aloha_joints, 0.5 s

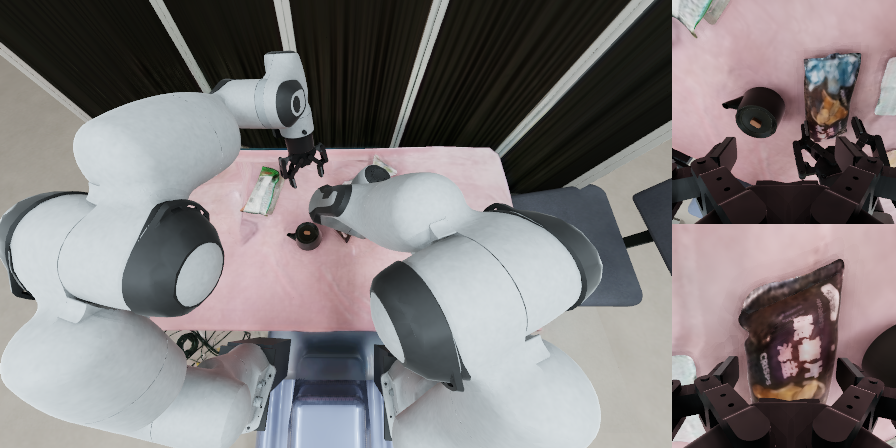R joints 23 24 2 -132 40 163 82, 503 -18 33, 9 26 -96, -65 75 14, 85. L joints -7 25 -5 -97 -9 100 -91, 548 92 198, -38 -11 -92, 57 -81 -15, 85. Camera 142 -28 851, 37 3 -93, 6 -100 -1
[-0.123, 0.429, -0.093, -1.690, -0.150, 1.749, -1.590, 0.99, 0.408, 0.423, 0.034, -2.301, 0.706, 2.849, 1.428, 1.00]

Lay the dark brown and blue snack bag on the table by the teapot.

[-0.123, 0.429, -0.093, -1.691, -0.150, 1.749, -1.590, 0.99, 0.468, 0.205, -0.058, -2.365, 0.533, 2.693, 1.599, 1.00]
